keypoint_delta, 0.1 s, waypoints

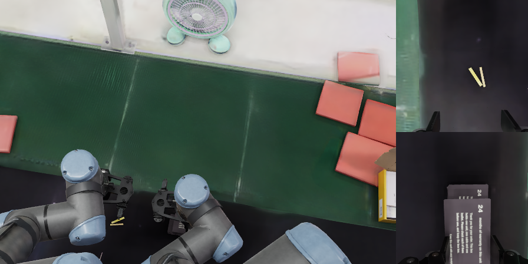R -14 1342 317, 0 100 0, 15 0 99, 50. L -254 1297 358, 0 100 0, -16 0 -99, 71. Camera 1393, 0 91 40, 100 0 0

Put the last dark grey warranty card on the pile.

R486526504501500504499500496 L489498502501500505499499496
